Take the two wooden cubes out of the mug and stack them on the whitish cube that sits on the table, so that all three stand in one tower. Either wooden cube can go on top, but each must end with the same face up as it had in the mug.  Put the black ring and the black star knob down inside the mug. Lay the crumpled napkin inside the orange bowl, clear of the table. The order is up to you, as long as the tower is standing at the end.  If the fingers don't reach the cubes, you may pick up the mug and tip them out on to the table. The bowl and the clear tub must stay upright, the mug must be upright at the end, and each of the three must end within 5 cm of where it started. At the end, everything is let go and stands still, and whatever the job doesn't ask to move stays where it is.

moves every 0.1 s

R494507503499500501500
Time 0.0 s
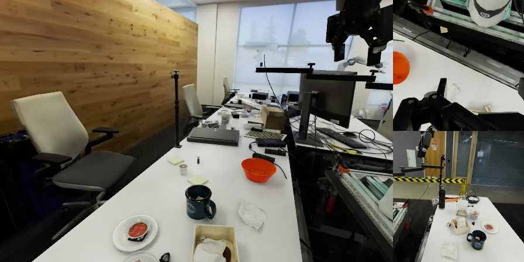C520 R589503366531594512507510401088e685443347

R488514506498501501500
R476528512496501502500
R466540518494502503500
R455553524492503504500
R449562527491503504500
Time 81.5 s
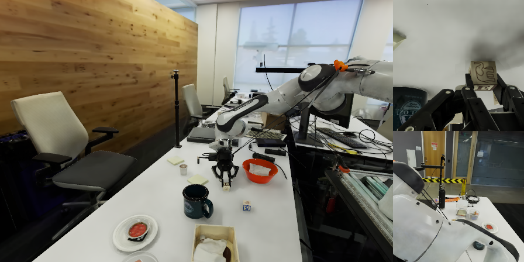C520 R536638440500570429600500500030e617523430

R502463474513497501490e517425504
R505455450520495500490e520398499
R512456448517495498490
R523454431522493496490
R530458418526492497490
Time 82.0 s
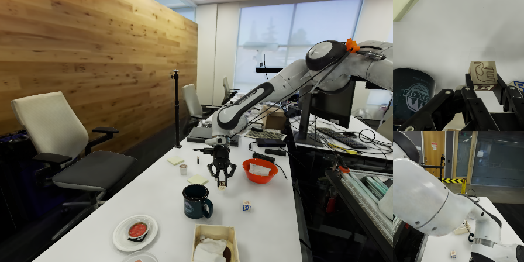C520 R530631431500582443600504507030e618504430

R533461406532491499490
R537466397535491500490
R541471395537491500490
R543476404537492501490
R539476433528495501490
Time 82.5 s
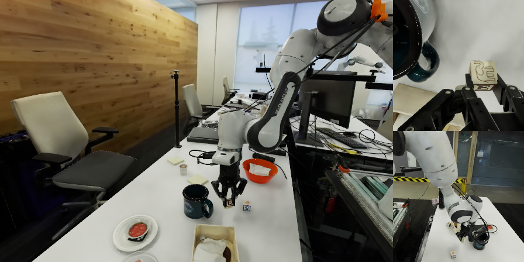C520 R532627393502599484597502526030e606475411

R533475446525497503490
R527474465519500504490
R526480463520500505490
R524482461516501505490e488468422
R524485450518500506490e489473415
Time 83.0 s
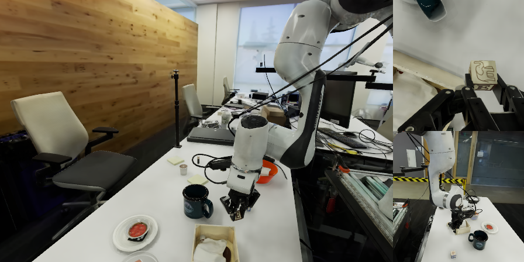C520 R535624378496599512594499535030e593463382

R521485453515500506490
R521487442519499509490
R522488457514501507490
R524491447519500509490
R524496437523498511490
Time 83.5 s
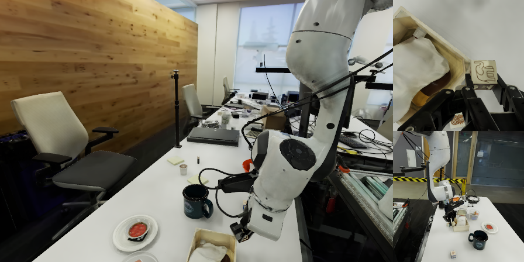C520 R536624357484593533590500543030e589462356

R524500427528496514490
R523505426527495514490
R521509433524496513490
R518511455517498510490
R516512474512501507490
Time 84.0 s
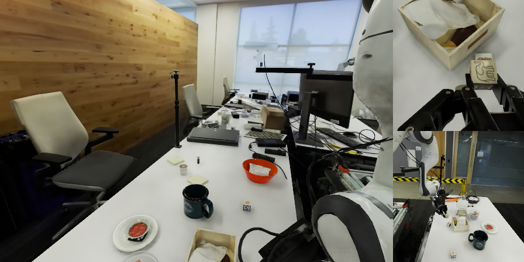C520 R539624329464575555584500554030e590467330

R514509495507504503490
R514505507503506501490
R515501513501507500490
R516498513500507500490
R518497513500507500490
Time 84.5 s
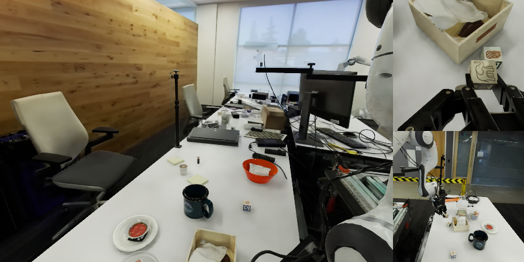C520 R538627325460570559583500556030e588472325

R518498513500507499490
R518498511500505499490
R515497508499504499490
R510496504
R505495501
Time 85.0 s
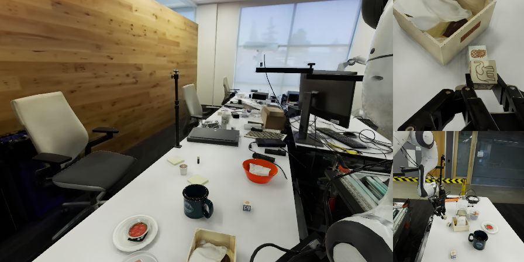C520 R542628329465571561586499551030e588472326

R501494500
R499494499
R499496499
R499498499
hold
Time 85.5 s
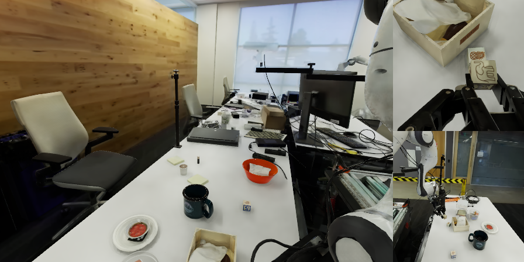C520 R543626328464571561586500550030e589470327

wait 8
R496503508501498500490
R492504515
R488505524501496500490
R486506528500495500490
R487507528499495499490
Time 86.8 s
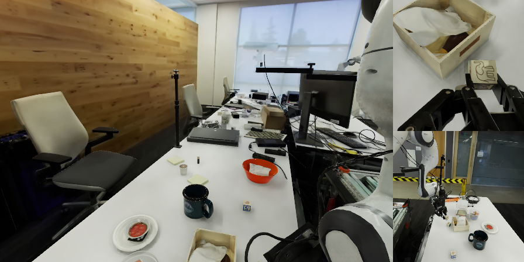C520 R540626334462569562585499552030e588470328

R490508522498496499490
R492511515497497499490
R494513510497497499490
R495514506497497499490
R496515506497498499490
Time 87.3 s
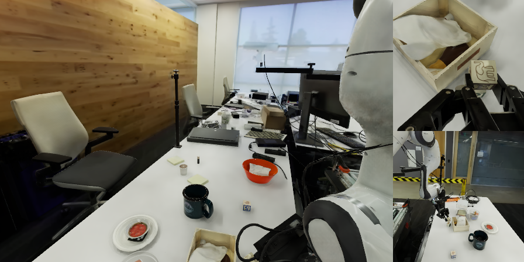C520 R537627340461569561584498555030e587471330

R496514503497498500490
R496515501497499500490
R496517500497499500490
R495518499497499500490
R494516498496499500490
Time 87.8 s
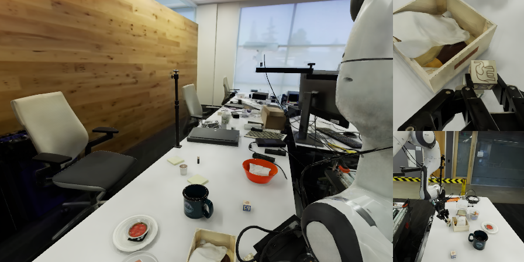C520 R538629341461569561583497555030e586472330

R494514498496499501490
R494512498496499501490
R494511499497500501490
R494510499497500500490
R494510499497500500490
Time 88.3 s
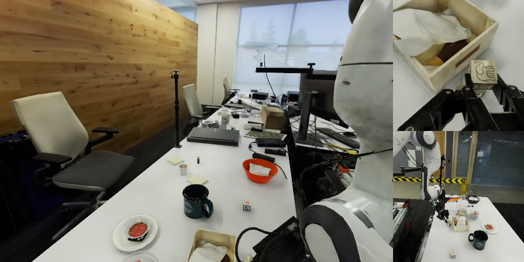C520 R537631341461569561583498555030e585473330

R495509499
R497507500
R499504500
hold
hold
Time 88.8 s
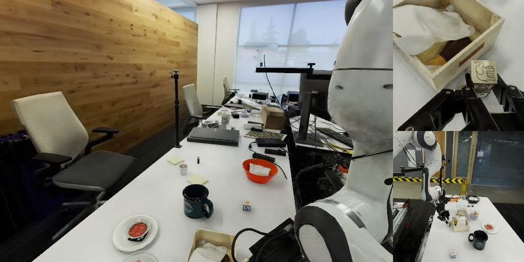C520 R536633341461570559583499556030e584474330

hold
R501500499500500500526
R501500499500500500526
R501500499500500500526
R500499500500500500519
